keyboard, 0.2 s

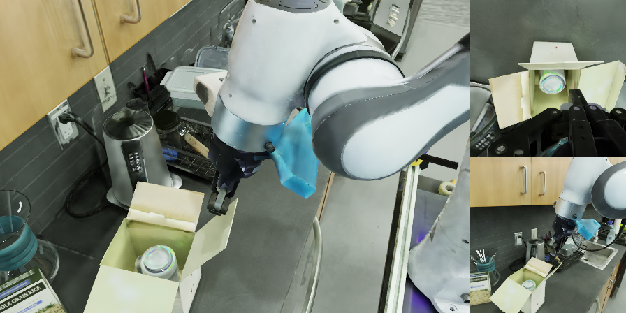R -27 472 379, -23 97 5, -23 -1 -97, 1. Camera 801, 0 69 72, 100 0 0

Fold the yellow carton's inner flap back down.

> d17 f27 s4 x1
